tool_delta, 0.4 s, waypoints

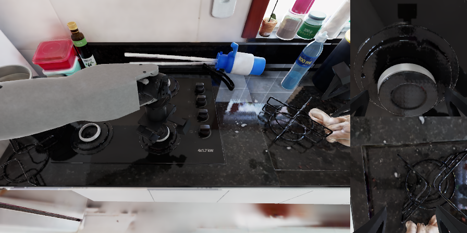R 434 372 307, -34 94 3, 6 0 100, 59. L -56 497 304, 0 100 0, -46 0 -89, 89. Base. Head 0 54. Camera 542, 0 81 59, 100 0 0

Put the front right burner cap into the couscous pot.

R500500500501500500501 L500500500499500500460 B500500500
